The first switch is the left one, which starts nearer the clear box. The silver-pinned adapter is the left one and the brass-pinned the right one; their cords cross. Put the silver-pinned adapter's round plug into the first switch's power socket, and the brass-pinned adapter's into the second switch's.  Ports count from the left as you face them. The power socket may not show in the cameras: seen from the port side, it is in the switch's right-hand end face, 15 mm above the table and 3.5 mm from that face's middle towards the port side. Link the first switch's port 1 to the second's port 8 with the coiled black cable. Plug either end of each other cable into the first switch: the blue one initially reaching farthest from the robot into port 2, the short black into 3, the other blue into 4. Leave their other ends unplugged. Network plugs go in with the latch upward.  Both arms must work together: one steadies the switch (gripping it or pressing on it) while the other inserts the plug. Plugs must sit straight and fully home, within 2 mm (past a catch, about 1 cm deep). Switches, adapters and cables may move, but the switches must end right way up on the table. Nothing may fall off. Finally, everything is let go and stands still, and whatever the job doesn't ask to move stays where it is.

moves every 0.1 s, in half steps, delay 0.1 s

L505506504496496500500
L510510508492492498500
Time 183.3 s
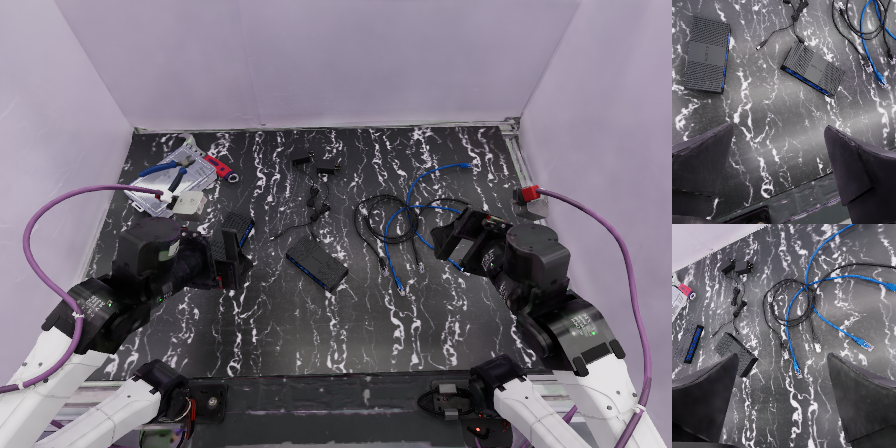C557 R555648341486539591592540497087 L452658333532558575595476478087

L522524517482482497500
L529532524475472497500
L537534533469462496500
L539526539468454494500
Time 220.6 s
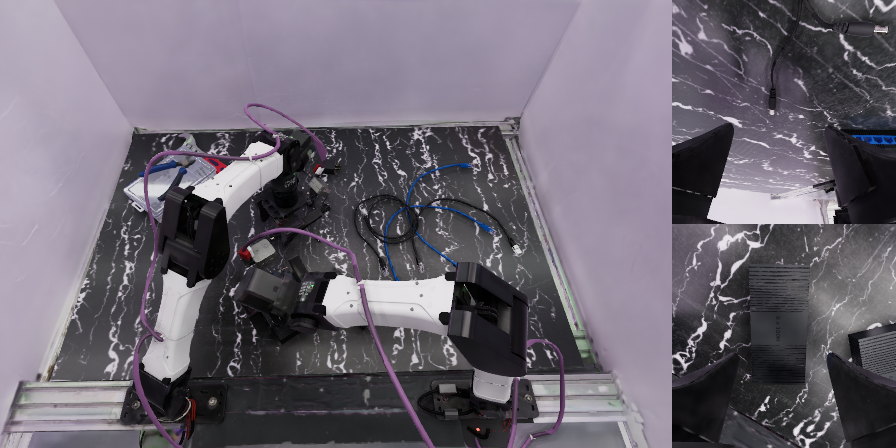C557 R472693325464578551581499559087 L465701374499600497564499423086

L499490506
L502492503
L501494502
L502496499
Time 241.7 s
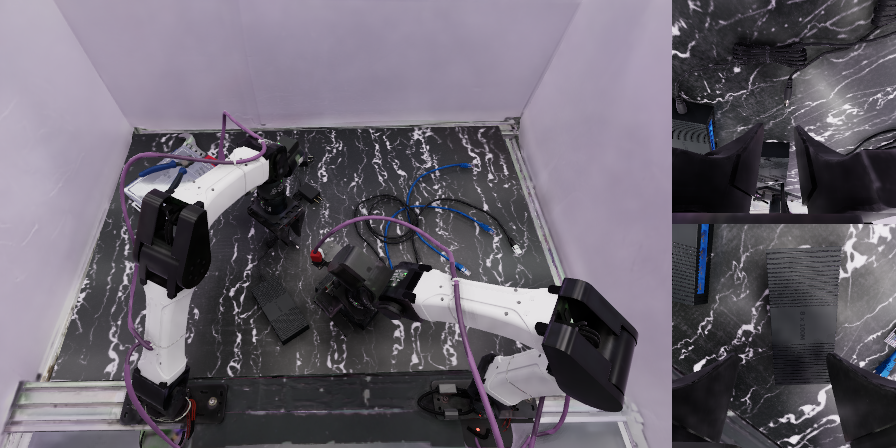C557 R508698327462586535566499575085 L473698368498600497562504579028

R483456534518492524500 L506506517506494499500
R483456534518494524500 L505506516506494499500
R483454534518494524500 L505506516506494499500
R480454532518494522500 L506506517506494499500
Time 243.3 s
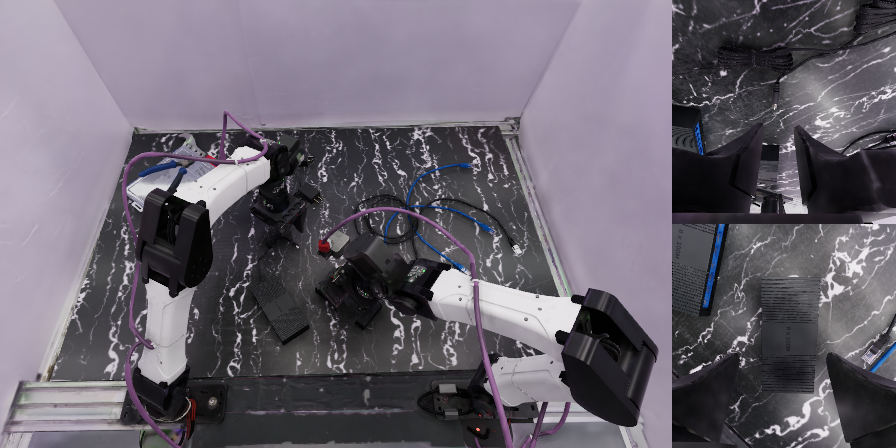C557 R507693332451578539562500578085 L475699370500600499559501580028

hold
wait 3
R504510500 L494508499498504501496
R507518500499502498500 L489514502498508501500
R511536503 L486528504498512501500
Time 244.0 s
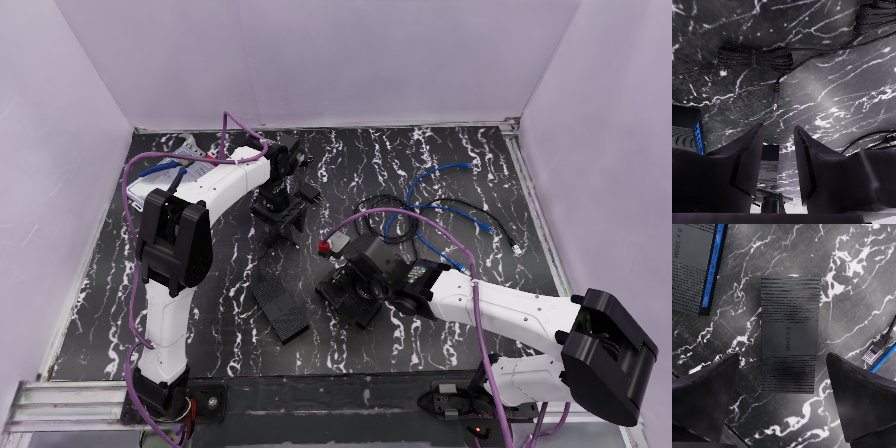C557 R507694332451578539562500578085 L475699370500600499560501580027

R512544504499504498500 L488538503498516501500
R509546506 L486546504498516501500
R503532508 L486540504498512501500
R497526507 L487534506500510500500
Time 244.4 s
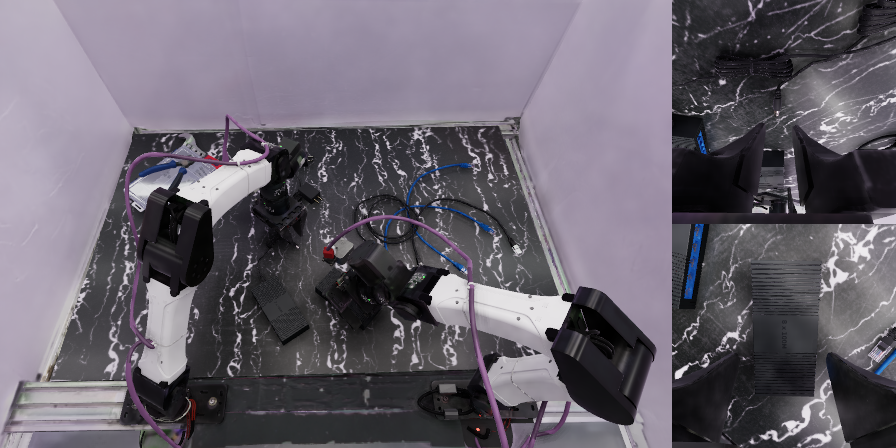C557 R510700331452579539563500578085 L474702370499600499564501577025

R495520508 L486528508500506500500
R497524507 L486526508
R499528506 L486526508
R499526506 L485528507
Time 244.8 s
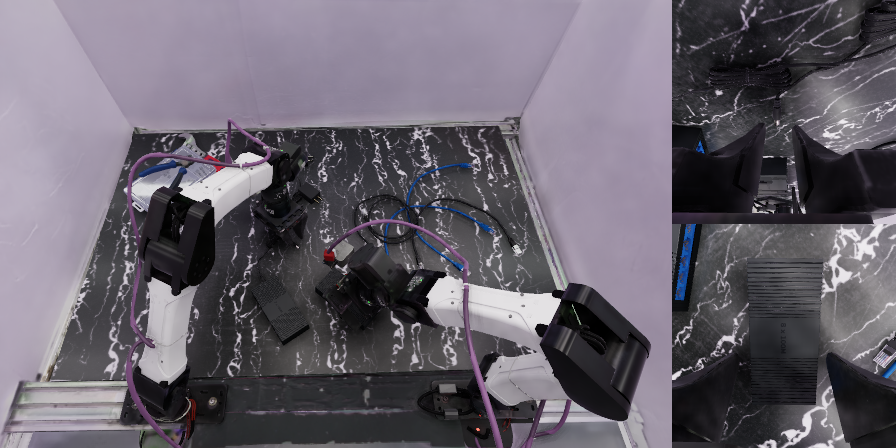C557 R509702332452578539563500578085 L474705370500600499566501575025

R498520504 L486526504
R499518503 L486524504
R499518503 L486524504
R499516503 L486520504
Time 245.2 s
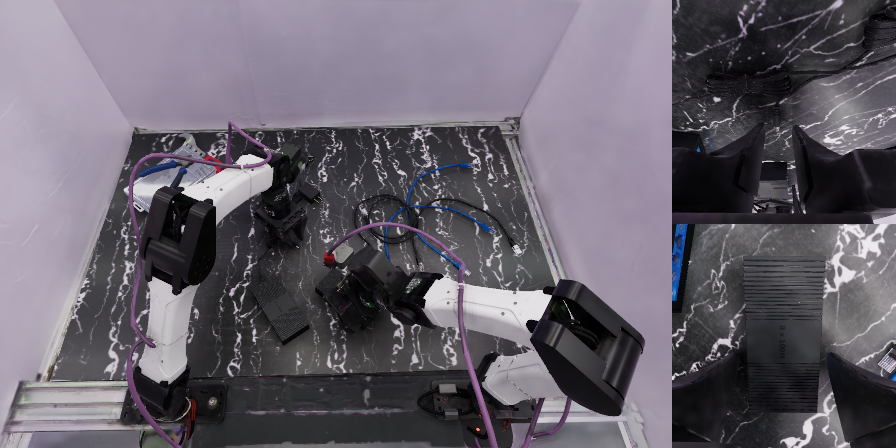C557 R509705332452578539563500578085 L474707370500600499566501575025

R501514502 L486518504
R499508503 L486516504
R501508502 L486516504
R501508502 L486516504
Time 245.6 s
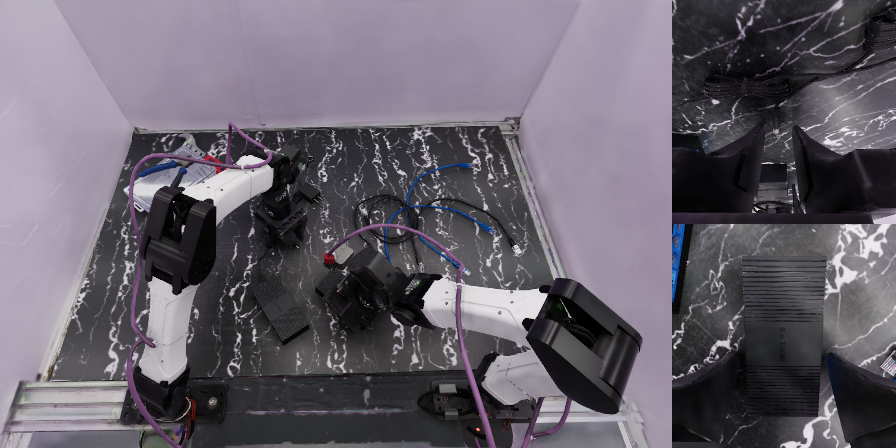C557 R509706332451578540563500578085 L474707370500600499566501575025

R503508501 L488514503
R503508501 L492508503
R503506501
hold
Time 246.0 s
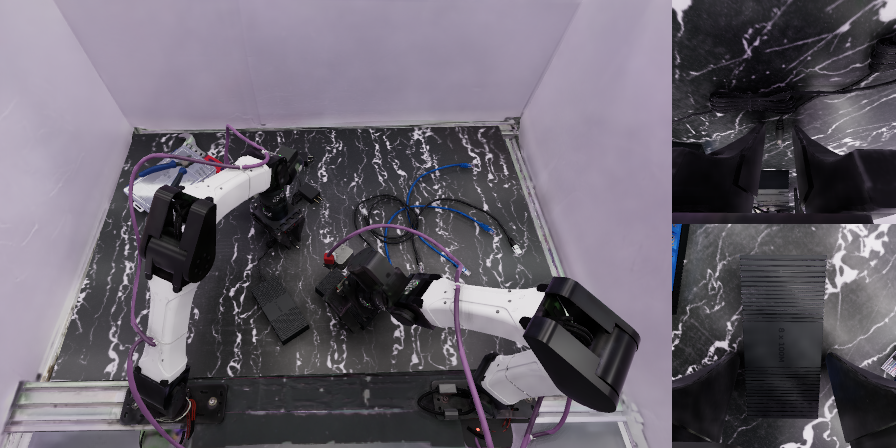C557 R509706332452578539563500577085 L472709371499600498566502575025

hold
hold
hold
R500500500500500500460 L502498499502500499476
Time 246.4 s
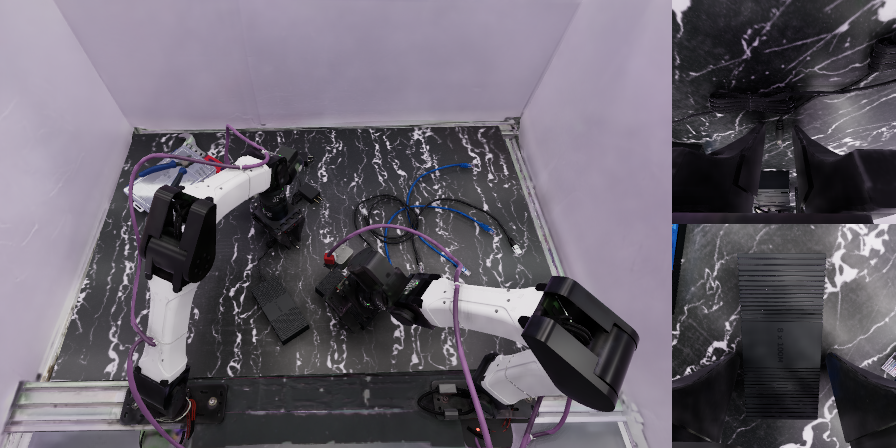C557 R509707332452578539563500577085 L472709371499600498567502575025

R500500500500500500460 L502498499502500499476
R500500500500500500465 L502498499500500500485
R500500500500500500476 L501496497500500500494
R500500500500500500475 L501496497500500500494
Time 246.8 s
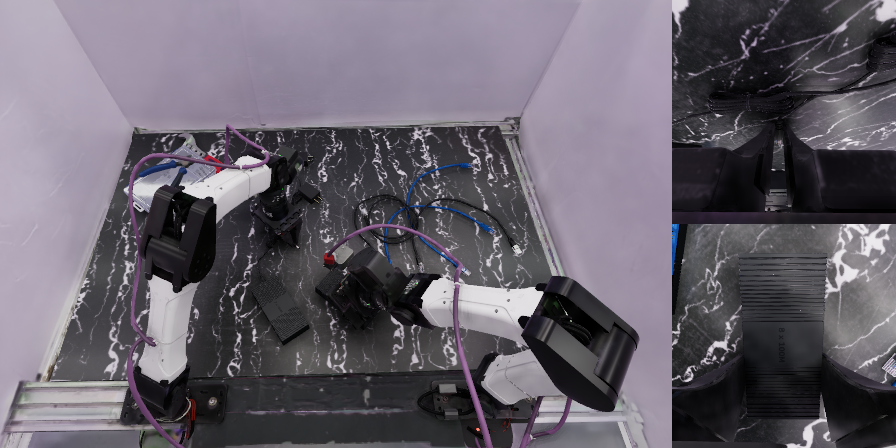C557 R509707332452578539563500577065 L472709371500600499567501575007

R500500500500500500475 L501494497500500500494
R504504495497500499490 L503484493
R509508492496500498490 L507474489
R518518487493500493490 L525466468
R525526480490502487490 L544460446500498500494
R530532476489502486490 L554464431
R533536474488502484490 L559466428502494499494
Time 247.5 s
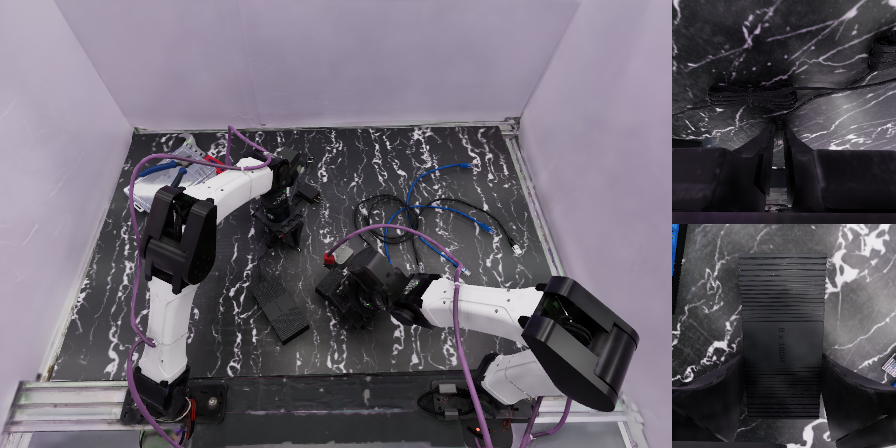C557 R509707332452578539563500577065 L474709368499600498567502574007

R536538471485500483490 L552470444504492500494
R539540468484500482490 L540470463506488499494
R539542468484500482490 L530470484508488495494
R541544467486502481490 L526472489508490495494
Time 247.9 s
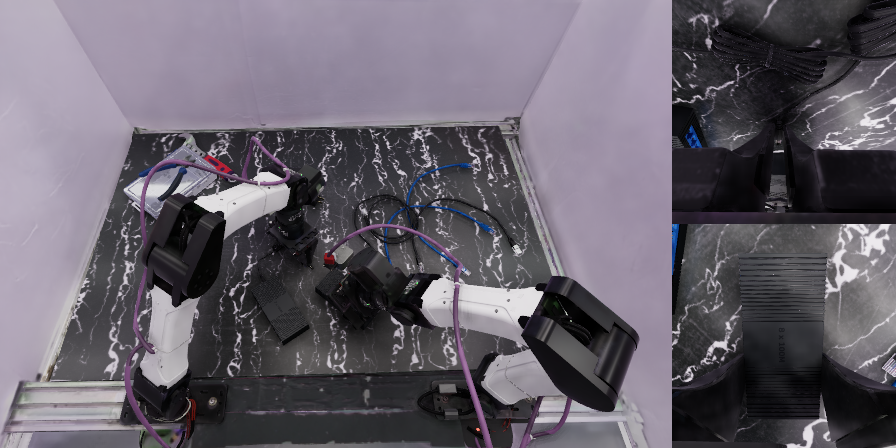C557 R509707332452578539563500577065 L482709357497600495568506573007

R544544468485502479490 L524472490508492495494
R544544468485502479490 L527472490508492495494
R544546465483500480490 L529474489508494495494
R544548465482500478490 L528474487507494496494
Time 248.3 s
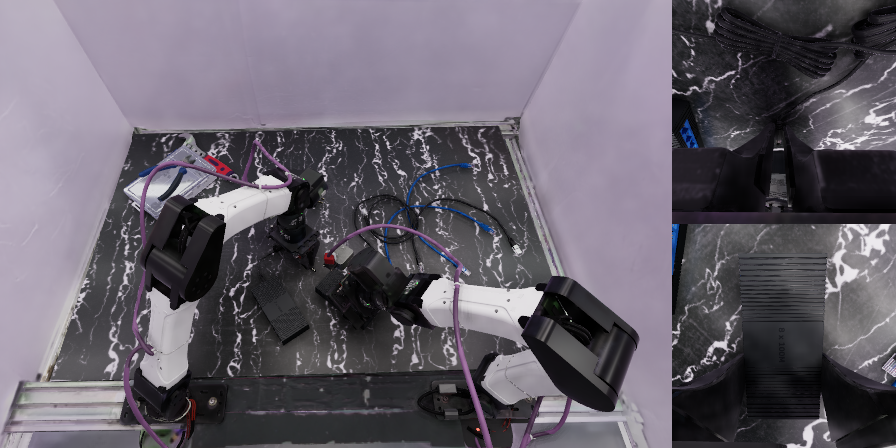C557 R509707332452578539563500577065 L483709355497600496565505576007

R546548464482500478490 L526476489507496496494
R546548464482502478490 L522476491507496496494
R546548464483502477490 L519478493507496496494
R546548464483502477490 L516478495505496497494
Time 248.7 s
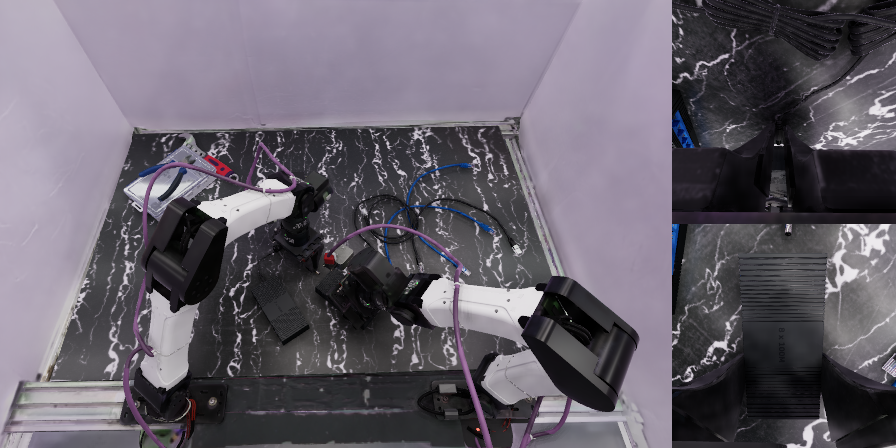C557 R509707332452578539563500577065 L485709354498600497565504576007

R546548464482502478490 L514478496505496497494
R546548464482500478490 L512478497505496497494
R546548464482500478490 L511478498505496497494
R546548464482500478490 L511478498505496497494
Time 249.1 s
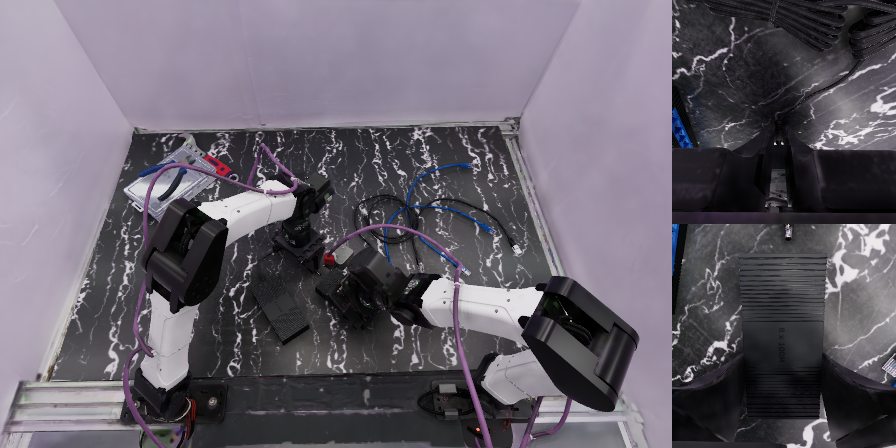C557 R509707332452578539563500577065 L486709353498600497565504576007

R546548464482502478490 L511478498505496497494
R546548464483502477490 L509478499505498497494
R546548464483502477490 L507480503
R546548464482502478490 L502486503
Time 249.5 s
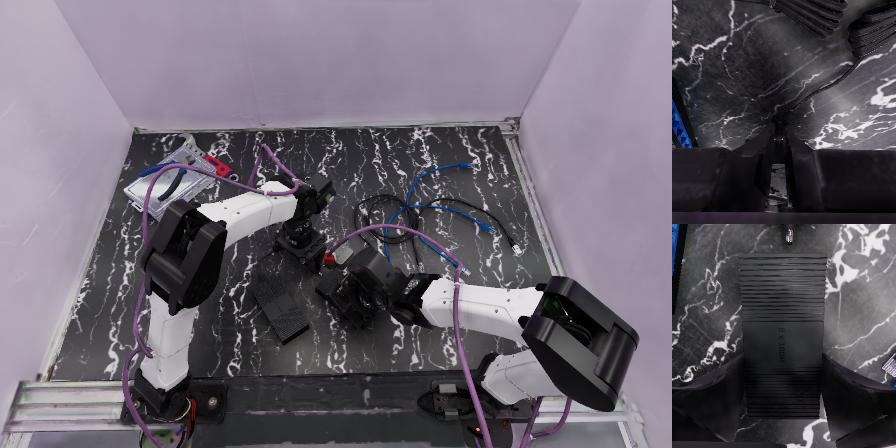C557 R509707332452578539563500577065 L487708352499600498564503577007

R546548464482500478490 L499494503
R546548464482500478490
R546548464482500478490
R546548464482502478490
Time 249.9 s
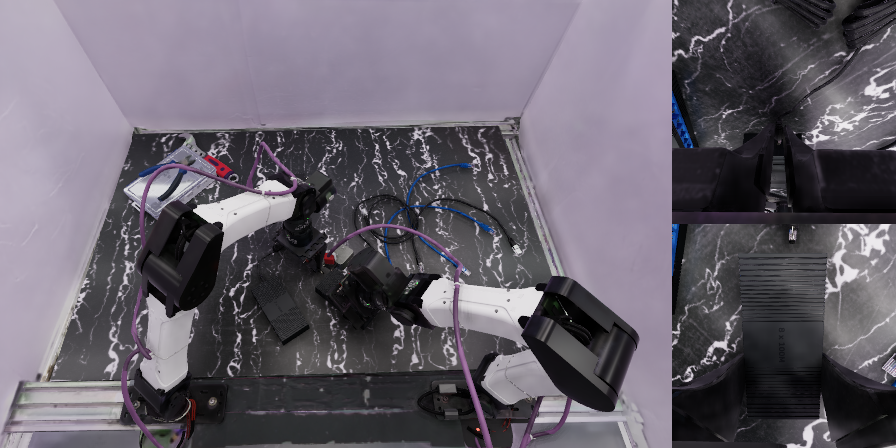C557 R509707332452578539563500577065 L487706353499600499564501577007

R546548464483502477490 L499502498
R546548464483502477490 L498502497
R546548464482502478490 L499502494
R546548464482500478490 L496502493
R546548464482500478490 L497502492
R546548464482500478490 L499502491
R546548464482502478490 L503500493
R546548464483502477490 L505500492
R546548464483502477490 L504498495
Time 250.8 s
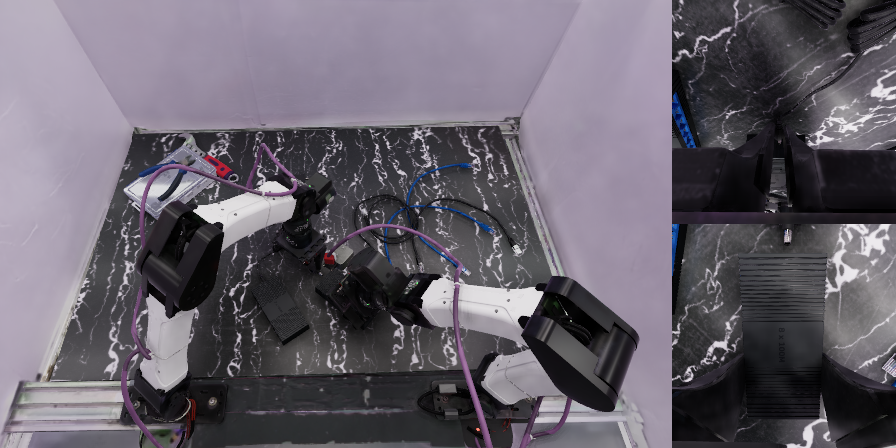C557 R509707332452578539563500577065 L487707352499600498564502577007

R546548464482502478490 L502498496
R546548464482500478490
R546548464482500478490
R546548464482500478490
R546548464482502478490
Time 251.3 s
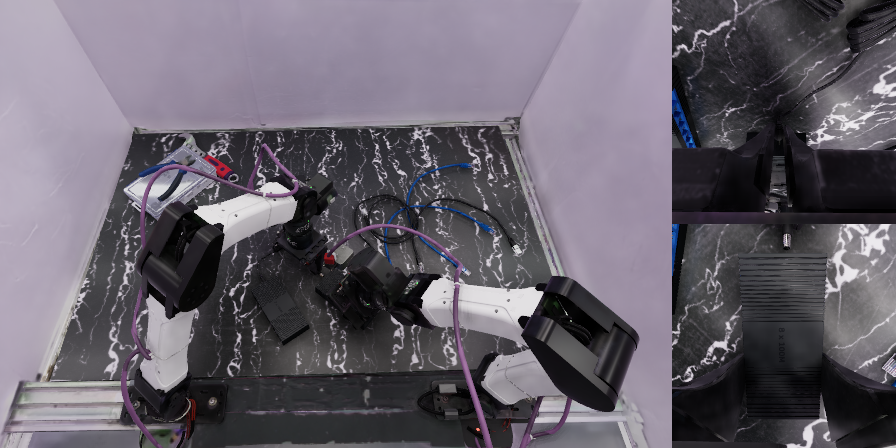C557 R509707332452578539563500577065 L488707351499600498564502577007

R546548464483502477490
R546548464483502477490
R546548464482502478490
R546548464482500478490
R546548464482500478490 L502502499
R546548464482500478490
R546548464482502478490 L505500497
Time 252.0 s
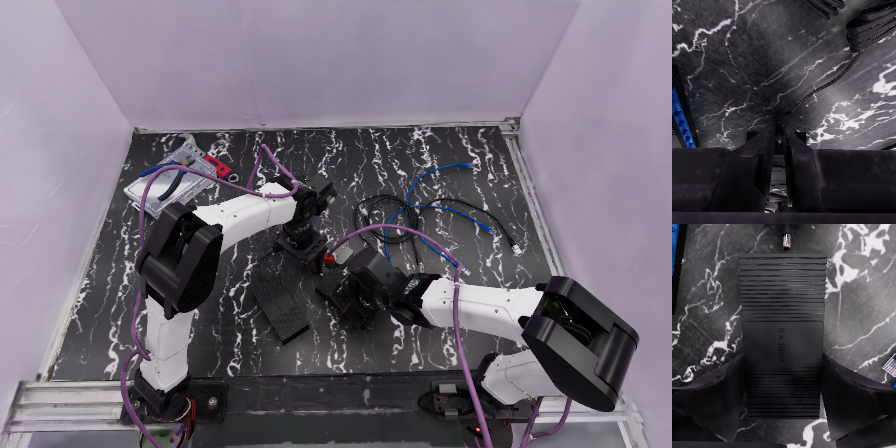C557 R509707332452578539563500577065 L488707351499600499564501577007

R546548464483502477490 L507500496
R546548464483502477490 L507500496
R546548464482502478490 L507500496
R546548464482500478490 L507500496
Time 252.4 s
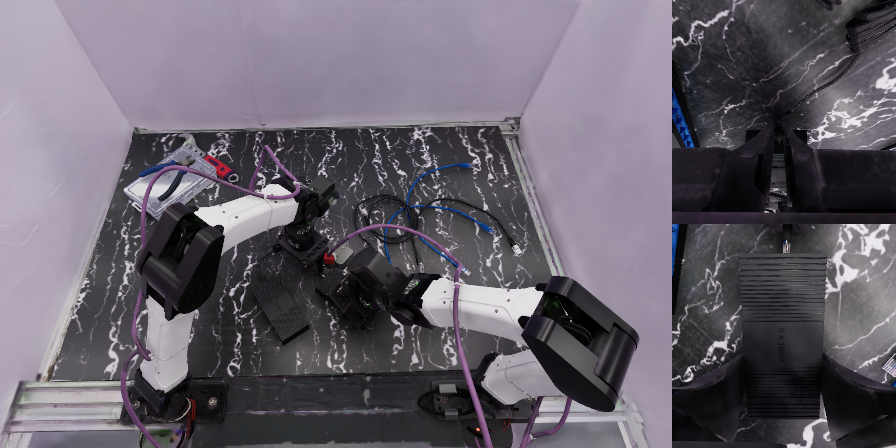C557 R509707332452578539563500577065 L489707350499600499564501577007

R546548464482500478490 L507500496
R543544466483500480490 L513498490499500498494
R540542470486502481490 L518498484495500496494
R533538474488502484490 L529496475493502493494
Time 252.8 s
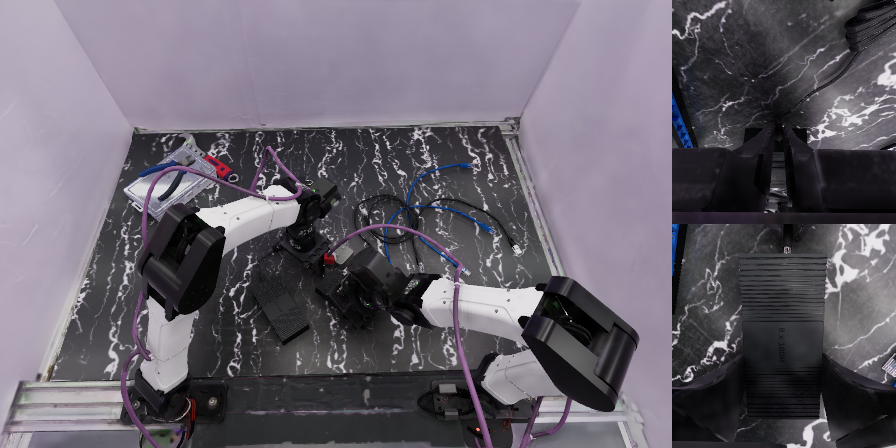C557 R509707332452578539563500577065 L489707350499600499564501577007

R525532480490502487490 L535494466490504487494
R518526484492500491490 L548490456485506483494
R511520491494500494490 L559488444482508478494
R504514495496500498490 L563486439478510476494
